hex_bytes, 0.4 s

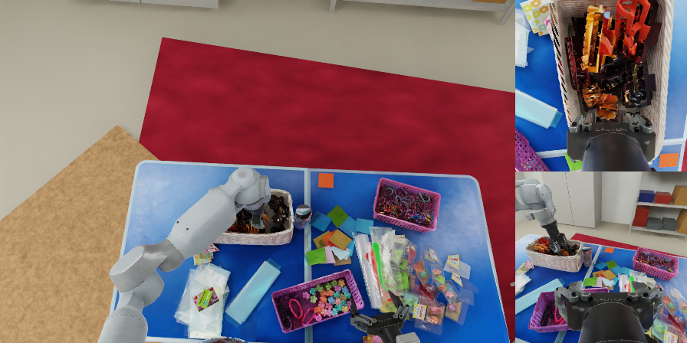R 315 1188 231, -14 58 80, 98 -3 19, 101. L 52 1382 501, 20 98 2, 13 -5 99, 42. Camera 1434, 2 90 44, 100 -2 0

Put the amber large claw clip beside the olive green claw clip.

8008008008008008000007C581B723800800800BDD
